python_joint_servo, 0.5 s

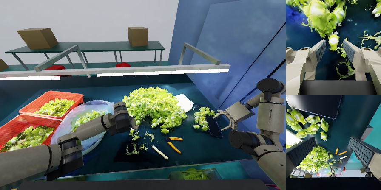R joints 164 -78 95 67 32 -136 -80, 451 -495 131, -1 38 -93, -100 -2 0, 76. L joints -131 -114 157 -75 -14 101 -52, 468 77 58, 21 -8 -97, -35 -94 0, 42. Base. Head 0 41. Camera 121 0 679, 75 0 -66, -1 -100 0
right.servo_j([2.855, -1.366, 1.653, 1.175, 0.559, -2.382, -1.400])
right.gripper.move(0.076)
left.servo_j([-2.287, -1.985, 2.738, -1.316, -0.253, 1.763, -0.910])
left.gripper.move(0.042)
base.move(0.000, 0.000, 0.000)
head.move(0.001, 0.718)

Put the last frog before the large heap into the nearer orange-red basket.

left.servo_j([-2.231, -2.009, 2.706, -1.211, -0.174, 1.672, -0.853])
left.gripper.move(0.043)
head.move(0.000, 0.720)
